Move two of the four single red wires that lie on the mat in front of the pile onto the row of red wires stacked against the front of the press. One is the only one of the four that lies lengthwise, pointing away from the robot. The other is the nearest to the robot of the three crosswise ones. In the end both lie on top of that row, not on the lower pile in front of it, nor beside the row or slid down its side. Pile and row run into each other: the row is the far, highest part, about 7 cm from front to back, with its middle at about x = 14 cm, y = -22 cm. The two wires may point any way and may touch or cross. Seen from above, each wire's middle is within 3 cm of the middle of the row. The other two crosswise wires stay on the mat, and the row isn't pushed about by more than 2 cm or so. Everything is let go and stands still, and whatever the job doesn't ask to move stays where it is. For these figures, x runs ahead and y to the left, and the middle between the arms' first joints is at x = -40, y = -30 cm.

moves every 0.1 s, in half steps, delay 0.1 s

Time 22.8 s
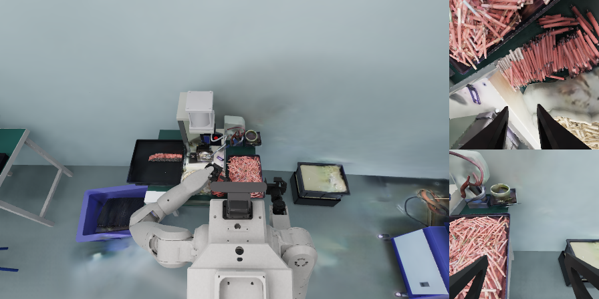C559 R573830398502535594600502497089e564821239 L486841411508593535448534422033e399806323

hold
hold
hold
hold
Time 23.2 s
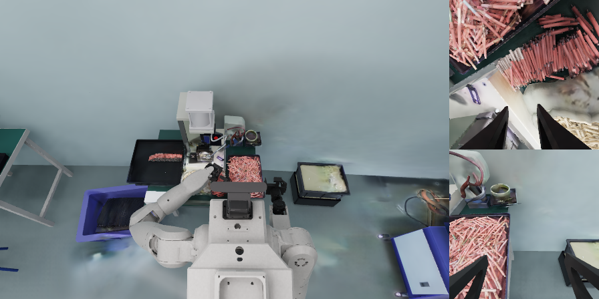C559 R573830398502535594600502497089e564821239 L486841411508593535448534422033e399806323

hold
hold
hold
hold
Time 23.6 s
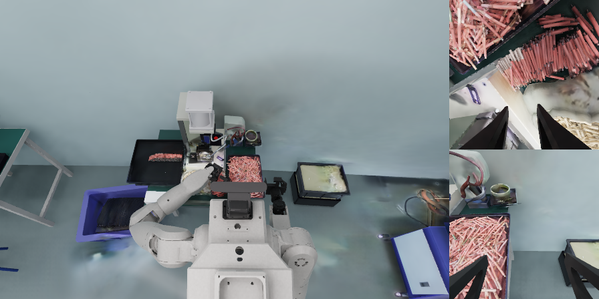C559 R573830398502535594600502497089e564821239 L486841411508593535448534422033e399806323

done
